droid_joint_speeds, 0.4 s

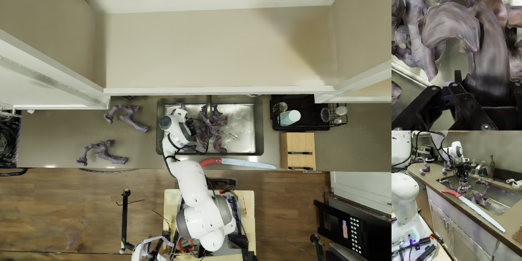R joints 14 14 9 -117 -22 130 10, 564 183 5, 11 -21 -97, -45 86 -23, 46. Camera 420 54 1150, 9 6 -99, 5 -100 -6

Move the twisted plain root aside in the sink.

[0.09, 0.34, -0.11, 0.23, -0.08, 0.00, 0.34, 0.94]
